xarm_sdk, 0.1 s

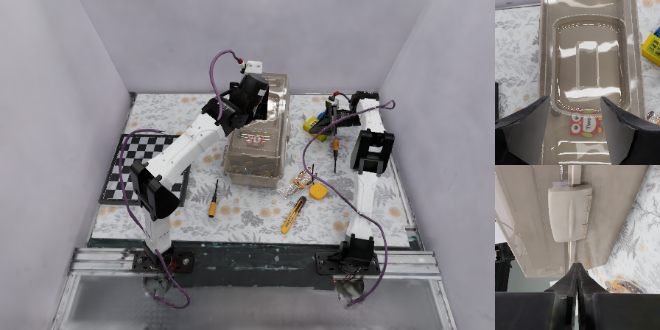R 462 -218 122, 9 97 -24, 2 -24 -97, 0. L 414 10 297, 85 -11 -52, -12 -99 1, 58. Camera -190 -3 947, 52 3 -86, 1 -100 -2
right.set_servo_cartesian([461.7, -218.4, 122.2, -103.7, -2.6, -4.7])
right.set_gripper_position(0)
left.set_servo_cartesian([413.8, 10.2, 296.8, 179.0, -58.8, -6.1])
left.set_gripper_position(537)

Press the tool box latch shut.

finish()
